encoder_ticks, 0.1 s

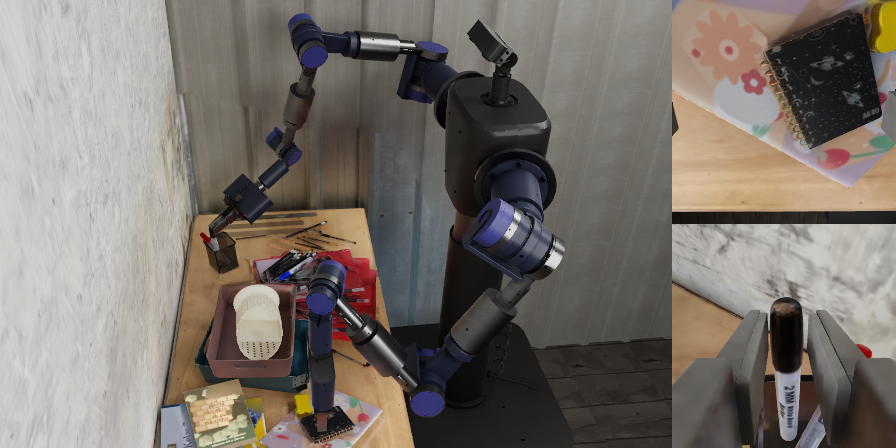R joints 12 89 73 92 -27 -57 21, 664 -221 164, 77 40 -50, 49 -87 6, 17. L joints 58 83 -92 -109 -12 140 -19, 418 464 142, 2 -2 -100, 0 -100 2, 90. Camera 492 1497 1333, -9 -82 -56, -99 10 0
2186,3066,2883,3091,1740,1399,2282,17,2706,2992,997,809,1910,3635,1829,90

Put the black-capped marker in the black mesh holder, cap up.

2162,3067,2884,3079,1754,1388,2276,2,2711,2992,996,806,1910,3634,1830,90
